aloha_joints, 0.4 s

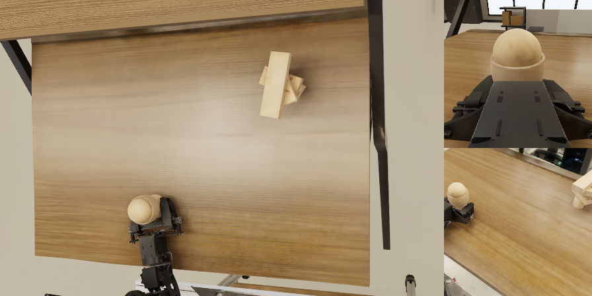R joints 59 40 65 46 -93 13, 229 146 18, 97 20 -14, 20 -98 -1, 43. Camera 343 -265 807, -2 33 -94, -3 -94 -33
[1.030, 0.697, 1.132, 0.802, -1.619, 0.226, 0.88]

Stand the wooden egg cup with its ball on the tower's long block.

[1.025, 0.646, 1.148, 0.799, -1.595, 0.196, 0.73]
